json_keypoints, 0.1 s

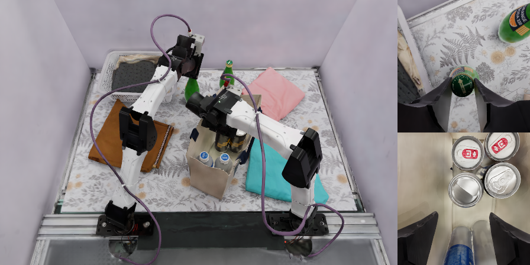R 300 -39 191, 56 -25 -79, -42 -91 -1, 66. L 571 67 189, 71 -26 -66, -36 -93 -3, 30. Camera -193 39 971, 52 0 -86, 0 -100 -1
{"right": {"points": [233.4, -9.4, 286.1, 317.9, -0.3, 191.3, 282.0, -78.0, 190.4]}, "left": {"points": [486.3, 97.5, 267.8, 562.4, 43.6, 188.3, 580.3, 89.8, 189.7]}}

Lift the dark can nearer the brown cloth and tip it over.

{"right": {"points": [233.3, -9.9, 283.9, 318.8, -3.1, 189.6, 282.8, -81.0, 190.4]}, "left": {"points": [504.0, 85.0, 274.9, 593.5, 34.8, 211.9, 601.5, 53.1, 211.9]}}
